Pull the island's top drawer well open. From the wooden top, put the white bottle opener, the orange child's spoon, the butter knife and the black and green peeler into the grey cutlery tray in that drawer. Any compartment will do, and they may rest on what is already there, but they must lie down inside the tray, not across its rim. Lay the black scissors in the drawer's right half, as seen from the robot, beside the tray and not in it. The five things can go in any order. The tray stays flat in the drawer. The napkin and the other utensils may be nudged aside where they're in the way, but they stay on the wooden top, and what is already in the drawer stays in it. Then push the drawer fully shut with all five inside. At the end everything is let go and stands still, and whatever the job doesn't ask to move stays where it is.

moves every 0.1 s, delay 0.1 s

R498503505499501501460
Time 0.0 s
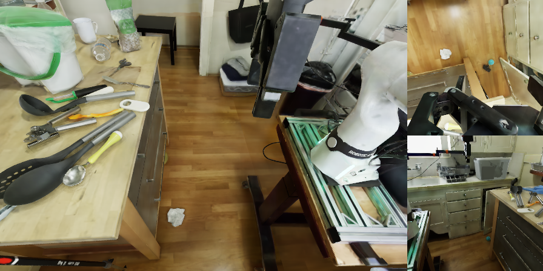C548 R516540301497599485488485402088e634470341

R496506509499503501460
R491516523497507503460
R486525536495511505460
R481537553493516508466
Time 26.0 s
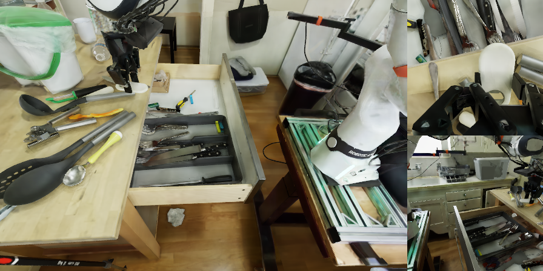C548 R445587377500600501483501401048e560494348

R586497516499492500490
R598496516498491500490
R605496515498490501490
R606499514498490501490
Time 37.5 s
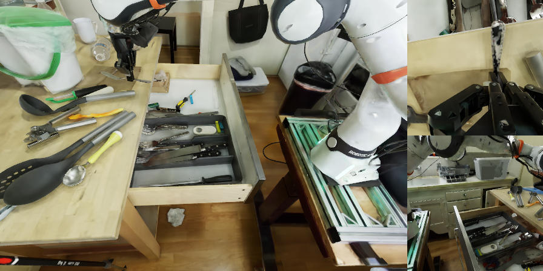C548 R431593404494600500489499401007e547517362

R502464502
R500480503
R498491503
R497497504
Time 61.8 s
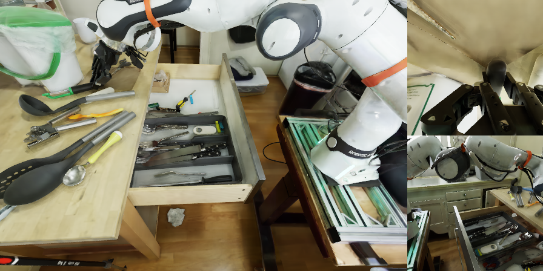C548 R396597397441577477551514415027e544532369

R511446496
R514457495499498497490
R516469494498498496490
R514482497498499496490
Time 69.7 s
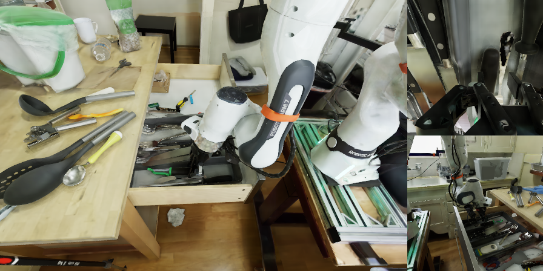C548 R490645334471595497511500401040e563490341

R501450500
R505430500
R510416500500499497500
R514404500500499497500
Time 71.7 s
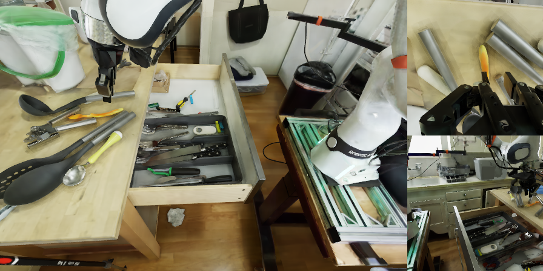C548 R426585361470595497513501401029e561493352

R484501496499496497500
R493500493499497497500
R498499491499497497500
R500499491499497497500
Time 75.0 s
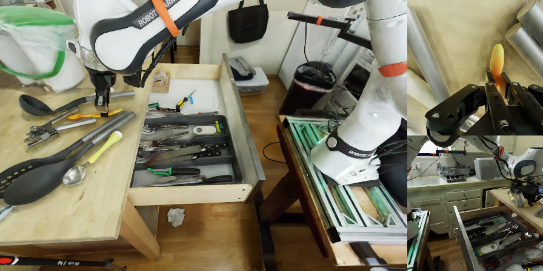C548 R420603360472596494522500402015e551506355

R503501500
R504501500
R504501500
R504501500
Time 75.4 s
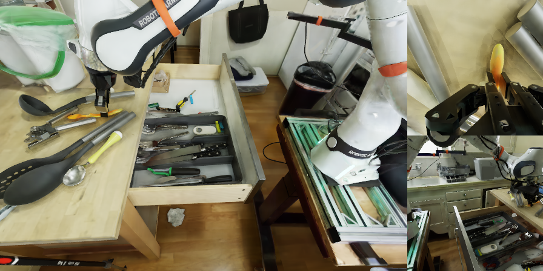C548 R420603360472596494522500402015e551506355

R504501500
R504501500
R503501500
R502501500
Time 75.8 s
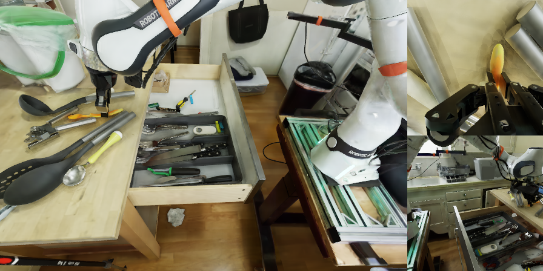C548 R420603360472596494522500402015e552505355

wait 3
R505498501501500496490
R508495502501500494490
R513491503502500490490
R515486505503501487490
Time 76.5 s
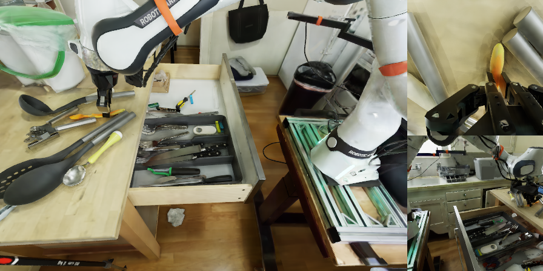C548 R423603360476597493522499403015e552505355

R514481507504501487490
R510476509505501489490
R506469508505502493490
R503463507505502497490
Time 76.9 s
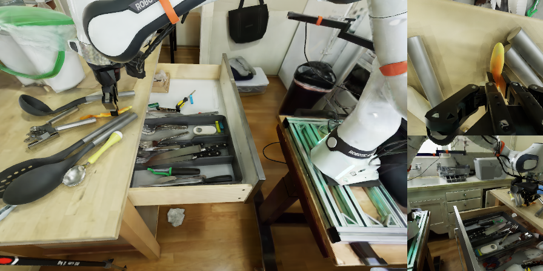C548 R429600361489599494524496403015e553504355

R504456504504502499490
R506451503504502500490
R506455502504502500490
R506461501503503500490
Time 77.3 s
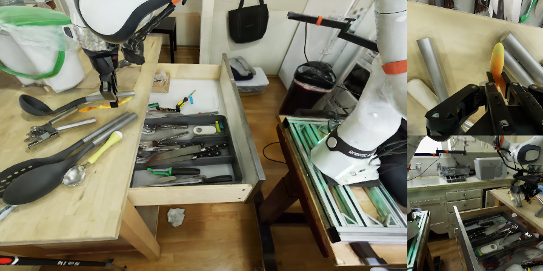C548 R432588361490599495524497403015e555500354

R504474501503503500490
R501484501503503500490
R499491502503502500490
R498493502503502500490
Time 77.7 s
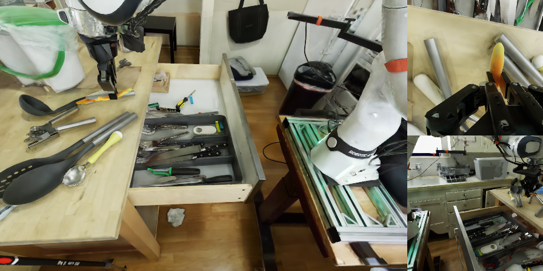C548 R433585361490599495524497403015e557498354

R498492502503502501490
R497491502503502501490
R497491502503502501490
R497493502
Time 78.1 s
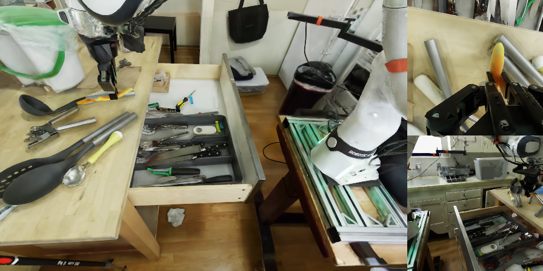C548 R433584361490599497523499403015e557498353

R497496502
R498499502
R498500501
R498501501
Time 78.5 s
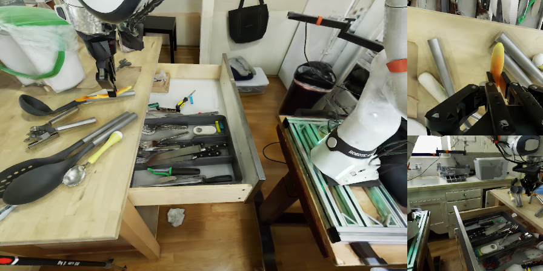C548 R433583361490599498522500402015e558497352

hold
R498501500
R498501499
R498501499
R498501500
R498501499
R498502499
R499502499
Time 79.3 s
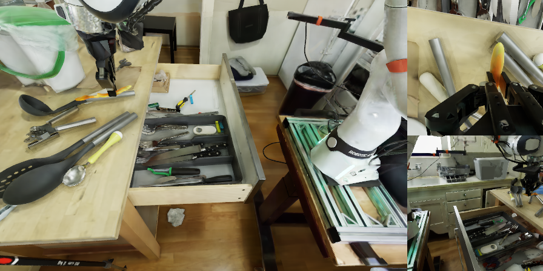C548 R433583362490599498522500402015e557497352

hold
hold
hold
hold
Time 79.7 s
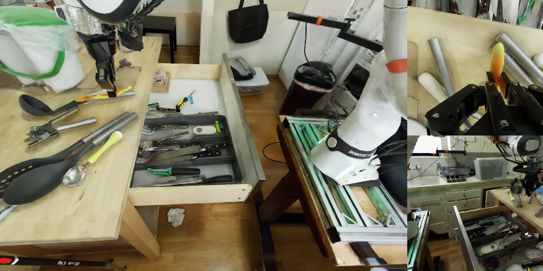C548 R432583362490599498522500402015e558496353

hold
R505500503
R511500506
R528501515499501502490
R544502524499501503490
R565502534499502505490
R582501538498502506490
R594501539497502507490
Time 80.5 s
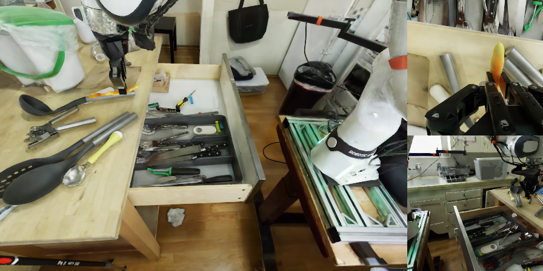C548 R442585371488599499519501402015e565490354

R601503539497503507490
R597517535498503508490
R591531531499504509490
R571554519499504509490
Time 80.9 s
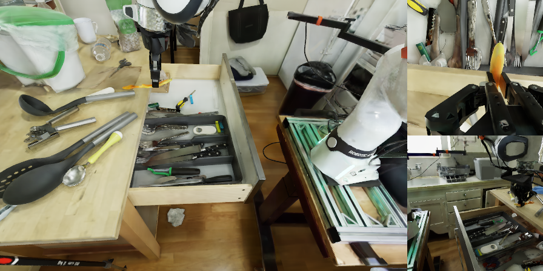C548 R468591385483598497516500401015e580480356

R553571511499504509490
R533582504499503509490
R518588502499503508490
R506586502500503507490
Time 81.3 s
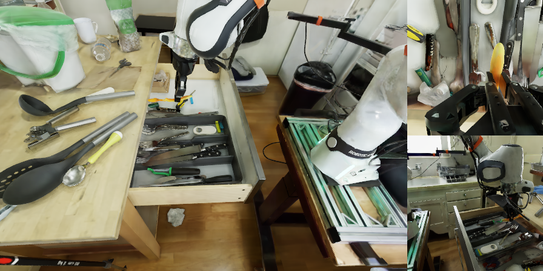C548 R478611386477597496513499401015e580480357

R498582503500503506490
R493573504500502505490
R490565505500501504490
R489550506500501504490
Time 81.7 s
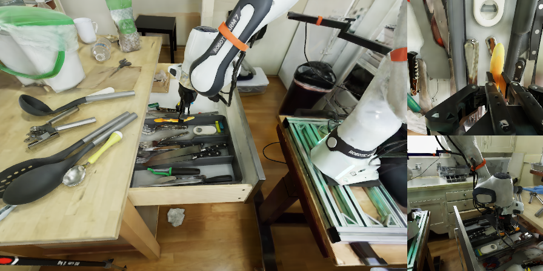C548 R478635385476597496512499401015e568490363

R489539507500501504490
R492528507501501504490
R494521507501501504490
R496511506501501503490
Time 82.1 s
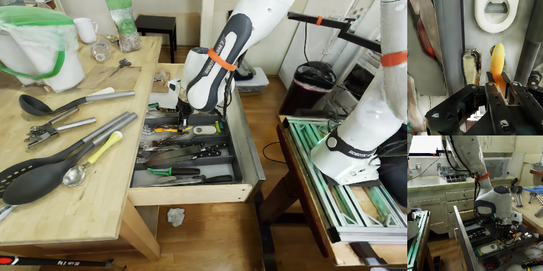C548 R476646385475597496512499401015e561498367

R497504505501501503490
R499501505500501503514
R500501505500501503513
R501501504500501503513
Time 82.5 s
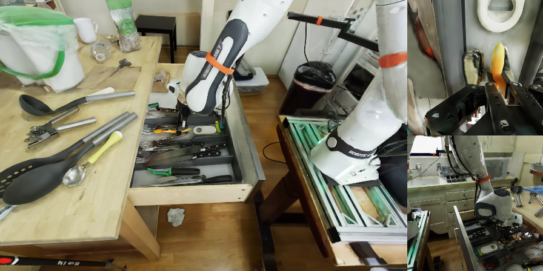C548 R475647385474597496512499401023e560499368

R502501504
R502501505
R503501504
R504501504
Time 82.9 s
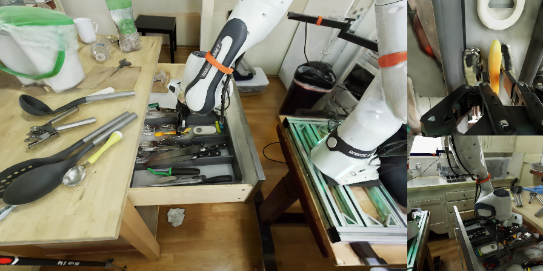C548 R474647385472596496512499401028e560500369

R504501504
R504501504
R504501504
R504501504
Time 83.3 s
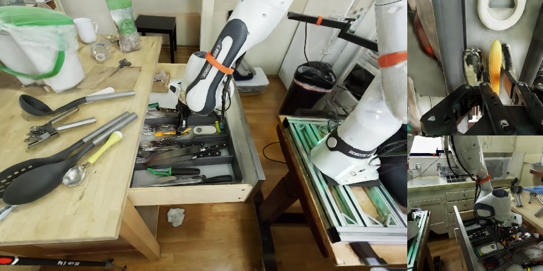C548 R474647385471596496512499401027e560500369

R504501504
R503501504
R503501504
R503501504
R503501504
R503501504
R503501503
R503501504
R503501503
R503501503
R503501503
R503501503
R503501504
R503494504
R503488503
R503470503
R503452503
R504430501500500500500
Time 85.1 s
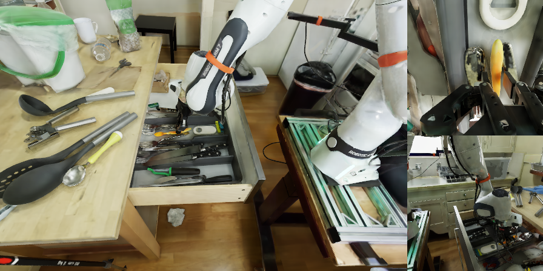C548 R473643388470595498511501401027e564496368

R506415495499500501500
R508402491498501503500
R511396487498501504500
R508395490497501505500
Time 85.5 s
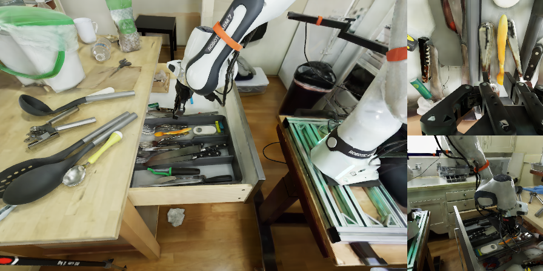C548 R471618391464593499509502400027e575485363

R504397494497500506500
R489411509497500507513
R476425522497500508513
R459449535497500507510
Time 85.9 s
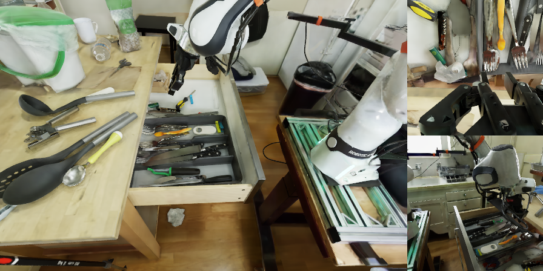C548 R469595396456590500507503400039e584478359

R444468544496499507500
R433483550496499507500
R426493554495499507500
R421497555495499507500
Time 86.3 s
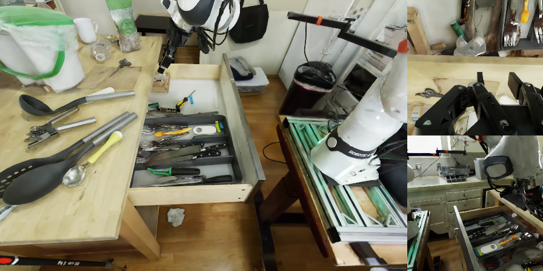C548 R453587415447585501504504400041e579484367

R419497556495499508500
R418495556496499508500
R417493557496498508500
R423492551497498507500
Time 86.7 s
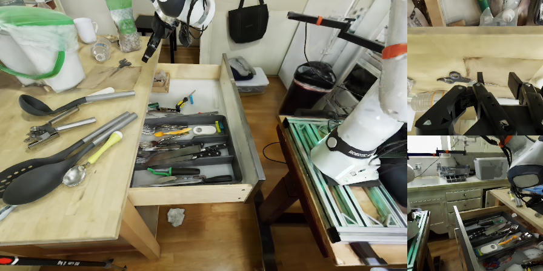C548 R434586434440580501502502400041e568498378

R429492546497497506500
R444494532498497504500
R456495521499497502500
R469495507
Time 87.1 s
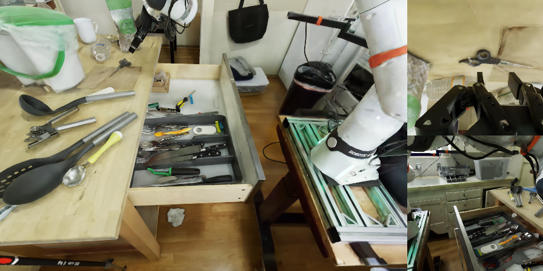C548 R421586446435576499501500400041e561512384

R479494497
R485492490500497498500
R489492487500497497500
R491492485500497497500
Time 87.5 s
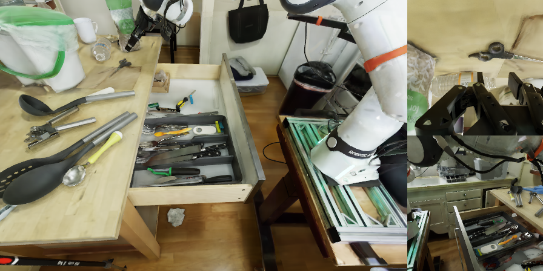C548 R418586449433575499502501400041e558518386

R493493485499498496500
R495495487499499497500
R497498492
R500501497
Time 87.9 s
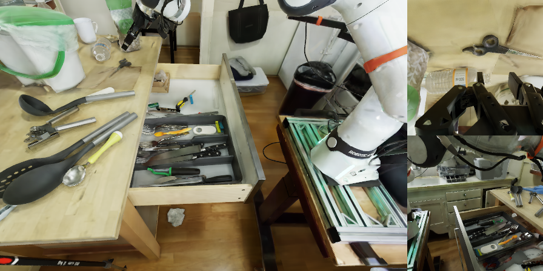C548 R415584445435576498504500400041e557519385

R502503501
R502502502
R502501501
hold
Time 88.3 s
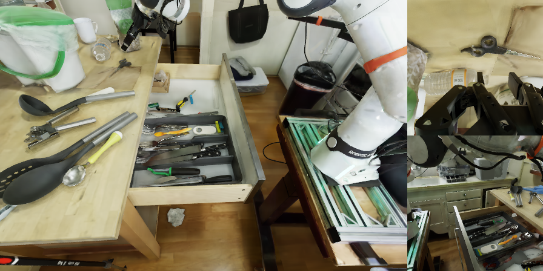C548 R416585446436577498503500400041e556519385

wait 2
R500505500
R499511500500499499500
R498525502500499498500
R497537503500499497500
R494540504
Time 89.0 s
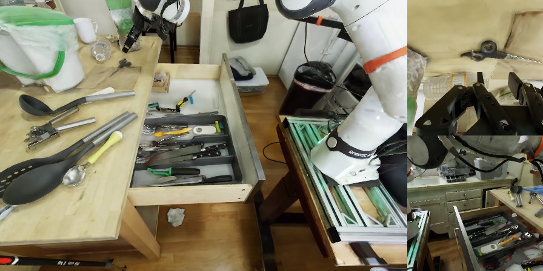C548 R416590446437578497504499400041e556522385

R492538503
R490529502
R490520502
R490511502
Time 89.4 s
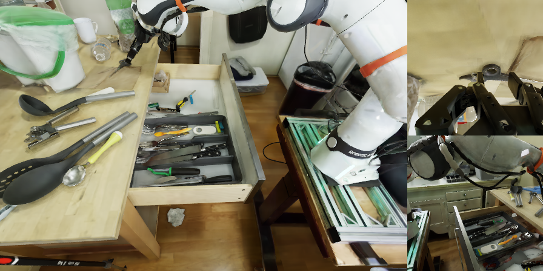C548 R416601446439579496504498400041e554529386

R491506503
R493502503
R495501502
R496500502
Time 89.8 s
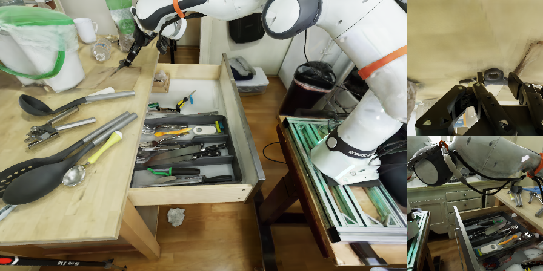C548 R414602446438578497504499400041e553532386

R497500501
R498500501
hold
hold
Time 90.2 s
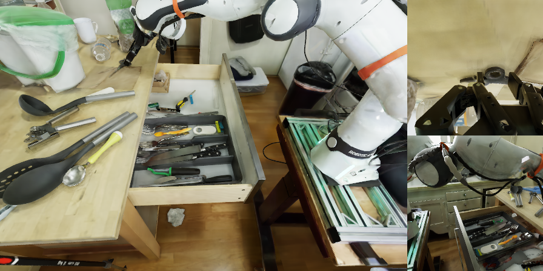C548 R413602446438578497504499400041e552533386

hold
hold
R500501500500500499460
R500500500500500499460
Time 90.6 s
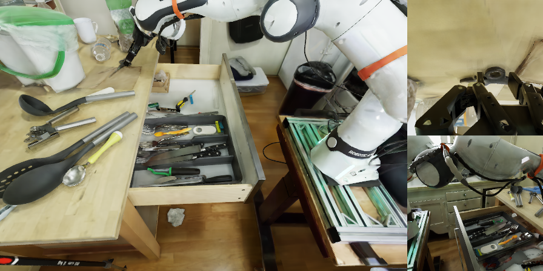C548 R413602446438578497504500400038e552534386

R500500500500500500463
R500500500500500500472
R500500500500500500472
R500500500500500500472
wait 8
R501495500
R501490500
R503476499
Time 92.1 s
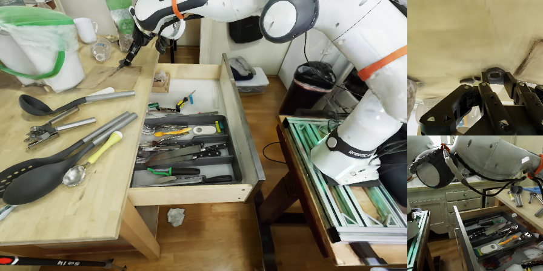C548 R413601447438579497504500400029e552533386

R505463498
R507453496
R510448494
R512457494
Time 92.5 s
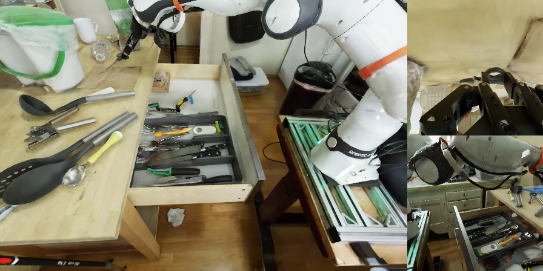C548 R412591447437577498504501400029e553530385

R513469494
R513485495
R512496495
R511501496
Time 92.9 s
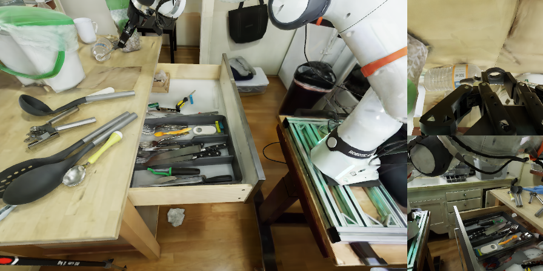C548 R413583446437577498504501400029e554525385

R510502496
R510500496
R509499496
R509500496
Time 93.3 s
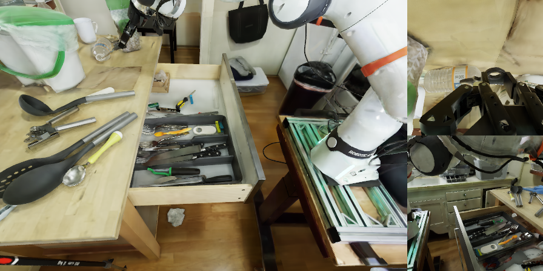C548 R413583446437578498504501400029e554524385

R508503496
R506507496
R504508497
R501507498
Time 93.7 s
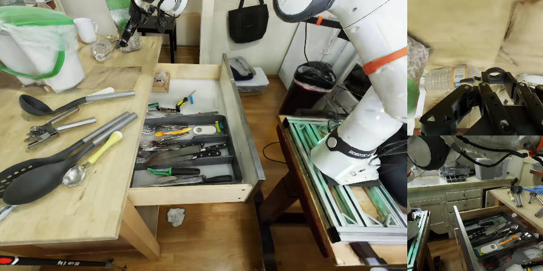C548 R416582446439579497504500400029e555521384

R499503500
R497500501
R496498501
R496498501
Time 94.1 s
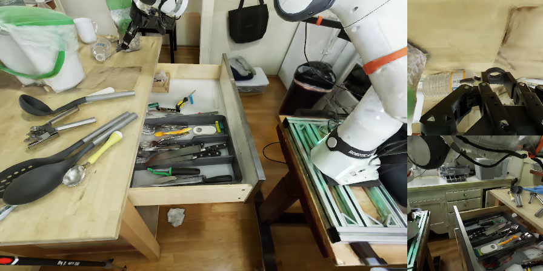C548 R416584445439579497504499400029e555521384

R496498502
R496498501
R496498501
R497498501
R497499500
R497500500
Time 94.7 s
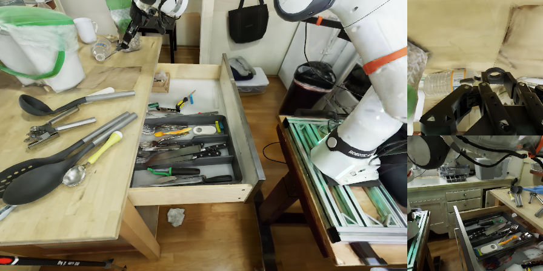C548 R416583445439579497504500400029e555521384

R497500500
R498501500
R498502500
R499502500
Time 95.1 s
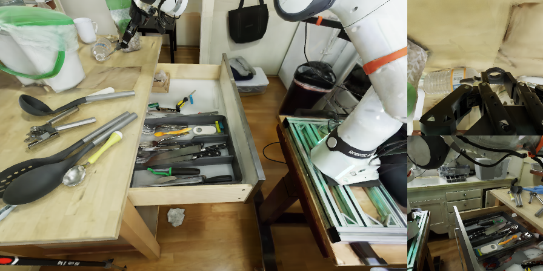C548 R415583445439579497504500400029e555521384

R499502501
R499502501
hold
hold
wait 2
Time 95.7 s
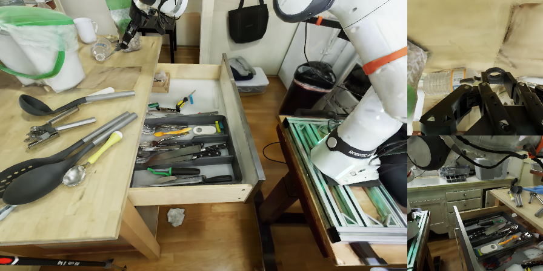C548 R415583446439579497504500400029e555522385

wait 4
R506500503
R512500506500501499490
R529501515500503498490
R546503523499504497490
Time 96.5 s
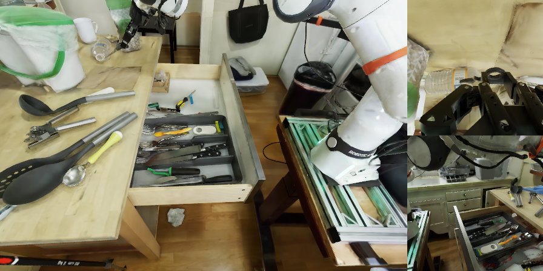C548 R417584449438579499503501400029e557520386

R568503531498506495490
R584501534497507494490
R594498534497508494490
R599498531497508493490
